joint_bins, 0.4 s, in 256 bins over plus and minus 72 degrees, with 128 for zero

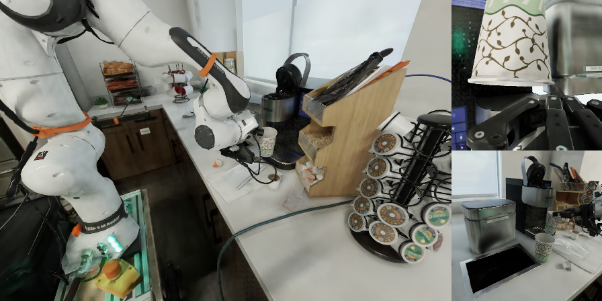R joints -10 1 6 -142 131 135 -150, 609 59 175, 83 48 -28, -50 87 4, 1. Camera 203 -551 483, 34 81 -49, 90 -43 -8

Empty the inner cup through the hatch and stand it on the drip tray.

130 136 130 138 131 132 127 0
